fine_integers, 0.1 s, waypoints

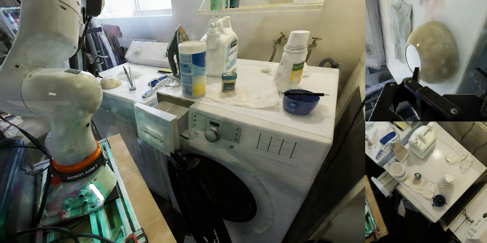R 155 686 -43, 62 52 -59, -48 -35 -80, 84. Camera 89 -482 354, 38 73 -57, 86 -51 -8
15451,68625,-4335,-20117,9949,-4600,8400

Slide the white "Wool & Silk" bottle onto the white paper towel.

16246,67508,-2818,-19821,9986,-5235,8400
